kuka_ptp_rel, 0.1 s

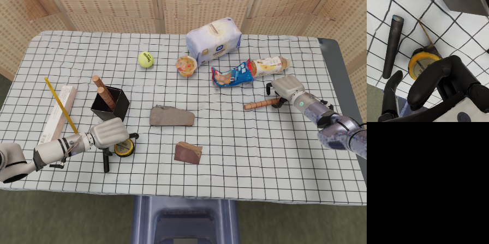R joints 49 -88 -4 -39 -84 32 35, 518 -343 36, -4 25 -97, 98 22 1, 44, tips -8 87 125, -20 125 145, -22 77 84, -37 81 73, -51 82 59. L joints -51 -79 28 -70 99 67 -2, 319 232 49, -21 -15 -97, 58 -81 0, 95, tips 0 66 143, 12 153 148, 16 79 82, 31 83 70, 47 86 60. Camera 142 7 739, 36 1 -93, 1 -100 -1

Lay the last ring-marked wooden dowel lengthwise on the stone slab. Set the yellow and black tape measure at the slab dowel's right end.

R: PTP_REL {A1 -0.21, A2 -2.60, A3 -1.25, A4 4.36, A5 -1.40, A6 0.47, A7 3.07}
R: GRIP(45.7)
L: PTP_REL {A1 0.78, A2 -2.07, A3 0.05, A4 3.00, A5 -0.03, A6 0.11, A7 -0.97}
L: GRIP(96.7)
